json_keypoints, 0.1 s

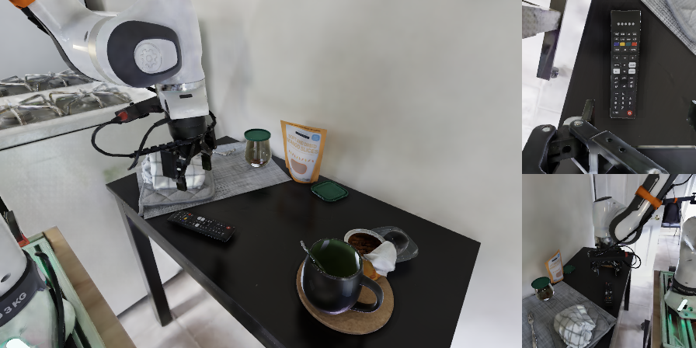R 358 36 145, 0 -1 -100, 95 32 0, 83. Camera 88 -417 480, 62 58 -53, 69 -72 1
{"arm": {"points": [357.5, 37.9, 264.6, 309.2, 19.5, 144.6, 406.6, 52.9, 144.5]}}

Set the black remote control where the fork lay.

{"arm": {"points": [361.6, 41.4, 263.5, 312.7, 25.3, 143.5, 410.0, 59.2, 143.5]}}
